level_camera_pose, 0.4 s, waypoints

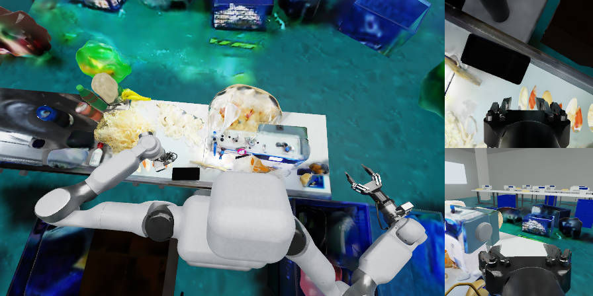R 611 940 217, -39 26 88, 91 -1 41, 88. L -280 1109 289, 3 100 3, -93 4 -37, 49. Camera 1155, 1 95 32, 100 -1 0
R653735304461526588591499541088 L430777322503600503407504463049

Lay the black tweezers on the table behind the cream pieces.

L444772319529595488429513430038
